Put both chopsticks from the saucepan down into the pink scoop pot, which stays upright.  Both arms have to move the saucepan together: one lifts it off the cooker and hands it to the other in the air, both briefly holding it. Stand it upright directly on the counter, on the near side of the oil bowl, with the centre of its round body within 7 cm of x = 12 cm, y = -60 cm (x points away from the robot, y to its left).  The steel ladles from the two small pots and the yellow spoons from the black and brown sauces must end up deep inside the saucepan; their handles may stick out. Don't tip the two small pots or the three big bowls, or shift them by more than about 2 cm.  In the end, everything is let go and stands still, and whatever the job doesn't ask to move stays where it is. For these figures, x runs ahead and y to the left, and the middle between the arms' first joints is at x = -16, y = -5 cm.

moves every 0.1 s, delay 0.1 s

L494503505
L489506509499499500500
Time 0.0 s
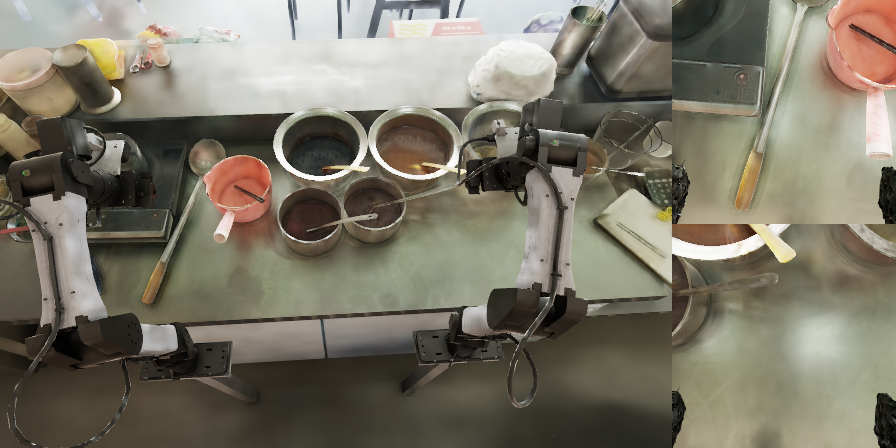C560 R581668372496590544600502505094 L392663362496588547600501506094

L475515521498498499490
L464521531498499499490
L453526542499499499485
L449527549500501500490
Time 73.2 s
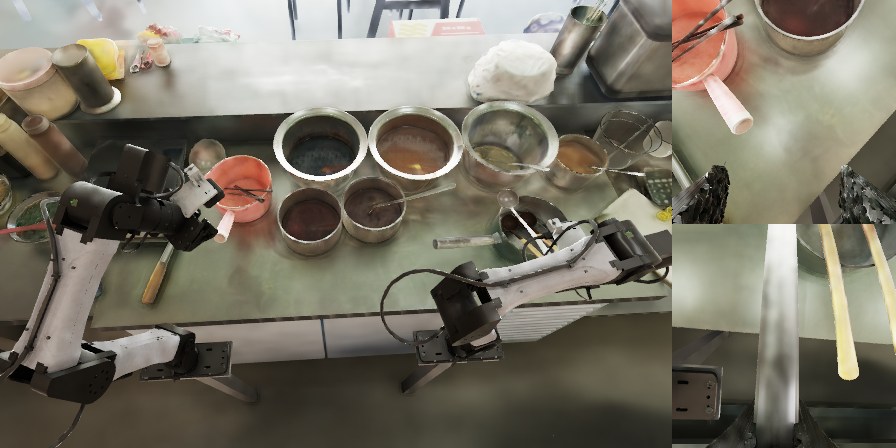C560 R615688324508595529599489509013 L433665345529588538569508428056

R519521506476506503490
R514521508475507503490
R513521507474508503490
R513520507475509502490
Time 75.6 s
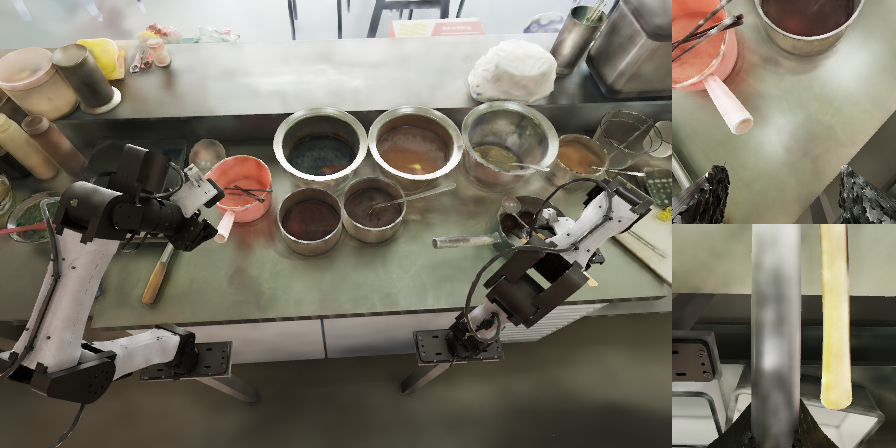C560 R620700330500599485600501505013 L433665345529588538569508428056

R497500502
R497500502
R497500502
R497500502
R497500502
R497500502
R498500502
R498499502
R498499502
R498499502
R501497496500500500490
R504495490499501499490
R507493482495500495490
R511491478492499491490
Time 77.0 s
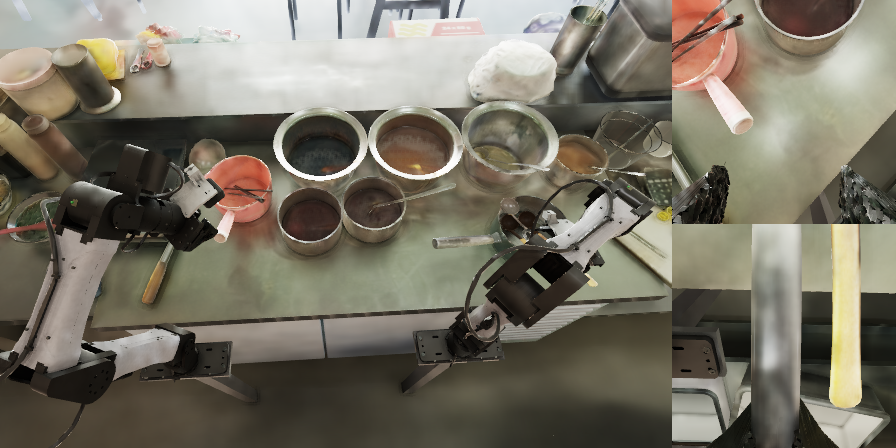C560 R619700328497599484600504505013 L433665345529588538569508428056

R513492482488497487490
R514493490486496484490
R514496499485495483490
R514497506486495482490
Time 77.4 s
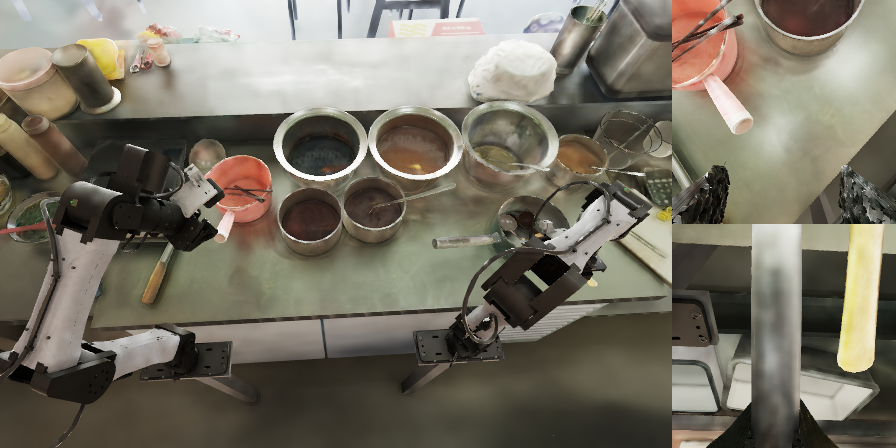C560 R620699322506595468599498510013 L433665345529588538569508428056

R513498511487495483490
R513500514487496484490
R512502514489498486490
R511502511491499488490
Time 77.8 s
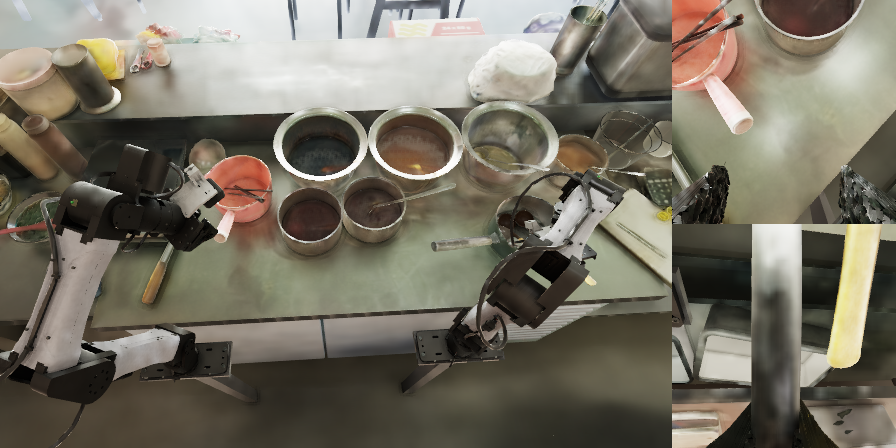C560 R620699325519588457597489521013 L433665345529588538569508428056

R510500506495501490490
R510499503497502492490
R510499501499503493490
R510499501499503493490
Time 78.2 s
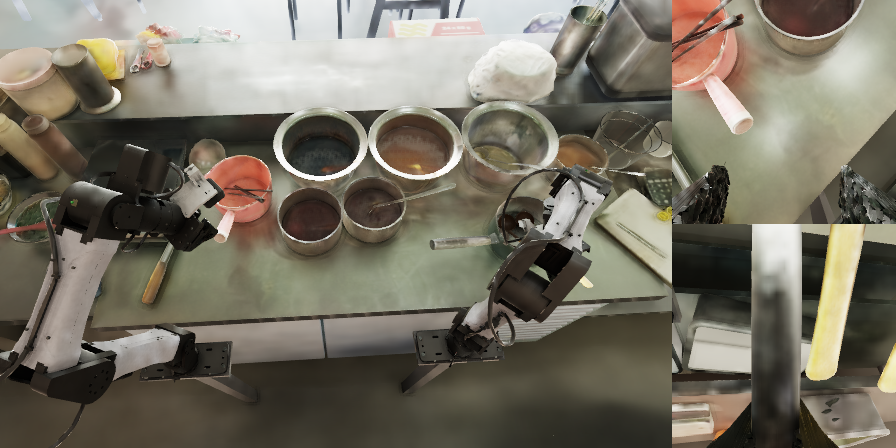C560 R620700326522586454597487523013 L433665345529588538569508428056

R510499501499503493490
R510499501499503493490
R509499502499503493490
R508499502499502494490
R507499503500501495490
R506500503501501497490
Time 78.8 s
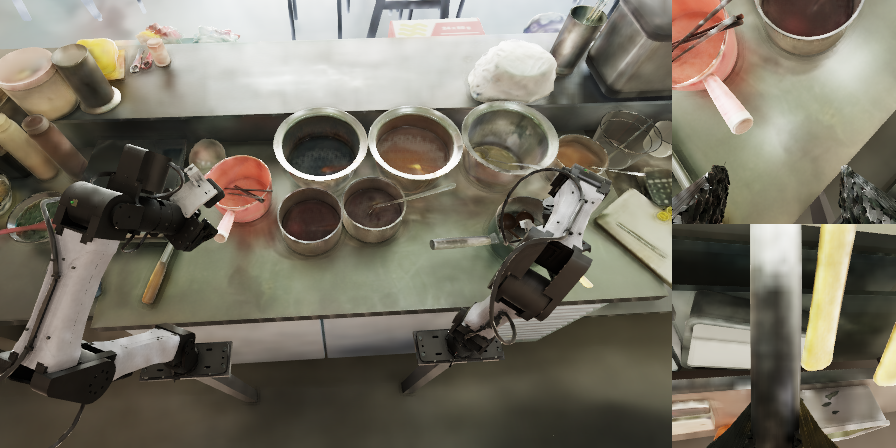C560 R622700326525584451596483521013 L433665345529588538569508428056

R504500503
R503500504
R503500504
R503500504
R502500504
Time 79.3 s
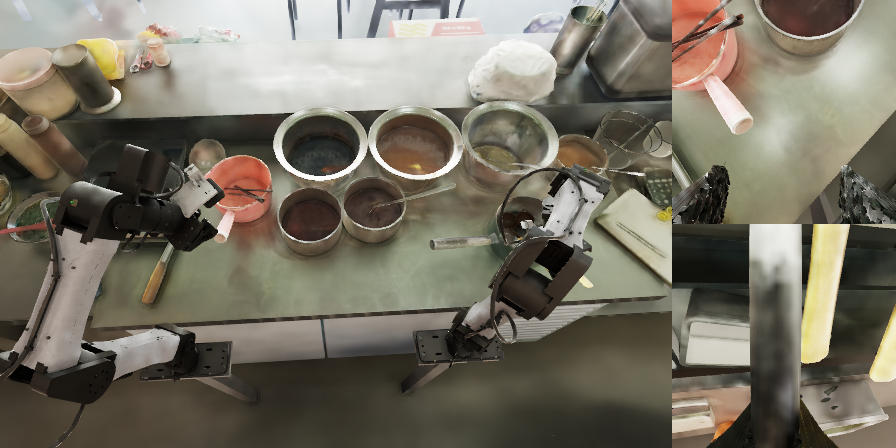C560 R622699326526583451596482521013 L433665345529588538569508428056

R501500504
R501500504
R500500503
R500499503
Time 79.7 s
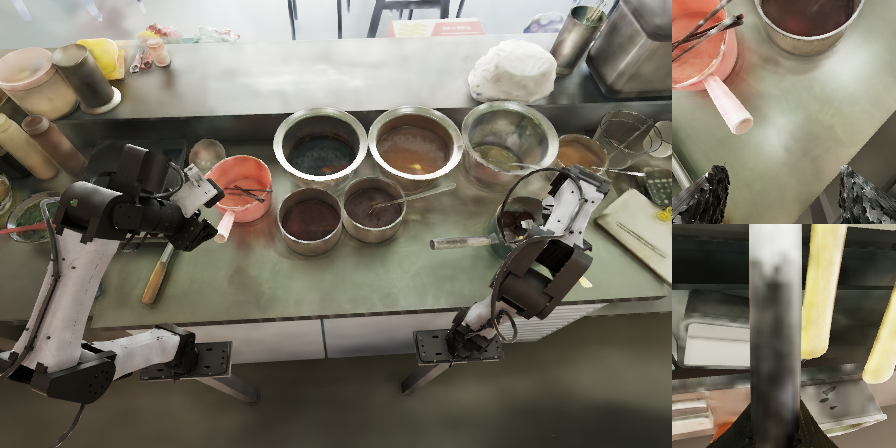C560 R623700326527583451596481521013 L433665345529588538569508428056

R499499502
R499499502
R499499502
R499499502
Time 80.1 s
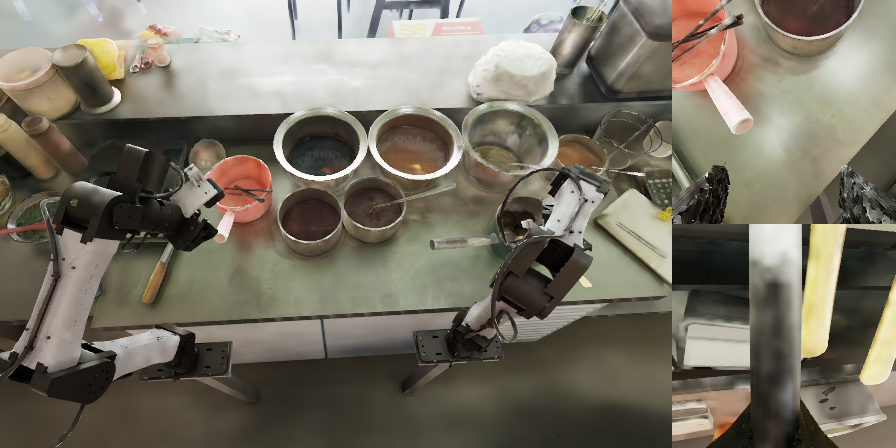C560 R623700326527583451596481521012 L433665345529588538569508428056

R499499502
hold
hold
hold
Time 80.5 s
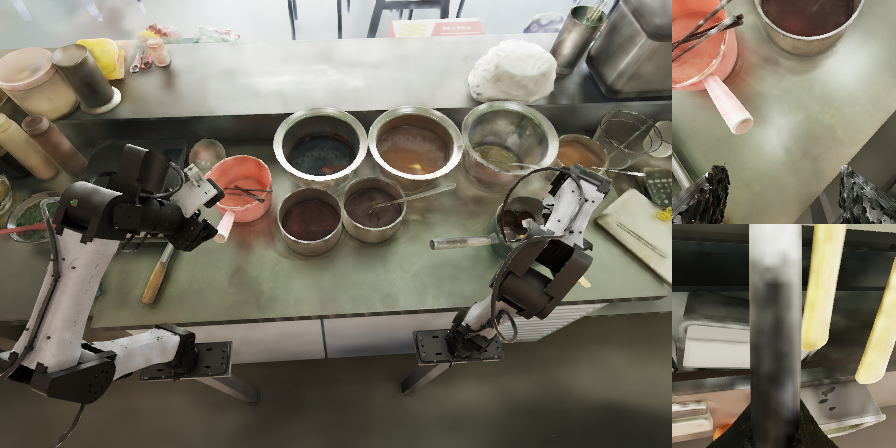C560 R623700327527584452596481521012 L433665345529588538569508428056

hold
hold
hold
hold
